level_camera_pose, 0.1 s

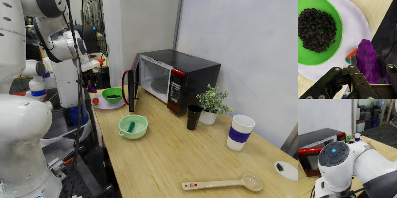R -354 464 907, 20 98 -4, -64 9 -77, 38. Camera 596, 1 50 86, 100 -1 0
R412616477520598496436509423038

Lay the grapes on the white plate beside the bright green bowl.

R403619487513599490446499416000
